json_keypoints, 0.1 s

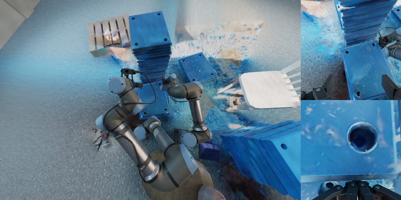R 720 9 84, 7 32 -94, 94 30 17, 1. L 370 272 727, 49 3 -87, 2 -100 -2, 88. Camera 75 74 1317, 29 9 -95, 12 -99 -6
{"right": {"points": [712.0, -29.3, 197.7, 710.7, 6.4, 82.6, 730.0, 12.6, 86.2]}, "left": {"points": [310.9, 268.2, 831.3, 370.6, 217.7, 725.6, 368.9, 325.3, 728.0]}}

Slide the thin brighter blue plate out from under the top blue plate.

{"right": {"points": [710.8, -14.0, 197.8, 709.8, 24.0, 83.6, 728.4, 30.3, 87.3]}}
